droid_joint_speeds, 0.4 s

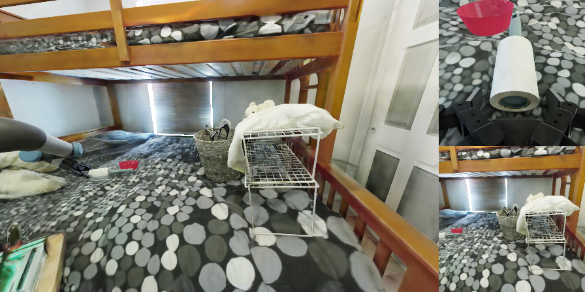R joints -101 -18 43 -98 -140 104, 787 -202 24, -32 -72 -62, -94 33 10, 85. Camera -396 -289 475, 76 -57 -30, -60 -80 -1

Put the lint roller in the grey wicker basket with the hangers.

[0.00, 0.00, -0.01, 0.01, 0.00, 0.00, 0.00]
